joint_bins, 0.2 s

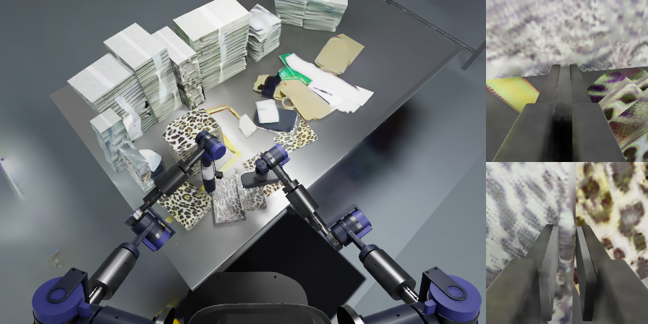R joints 147 -97 -113 -53 8 101 26, 551 -58 24, 19 -6 -98, 18 -98 10, 10. L joints 33 93 -55 -53 -40 109 33, 529 158 43, -20 -3 -98, -97 -15 21, 0. Camera 3 47 1310, 46 -2 -89, -1 -100 2

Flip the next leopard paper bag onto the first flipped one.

130 131 129 126 132 132 120 0 128 128 128 128 128 128 128 0
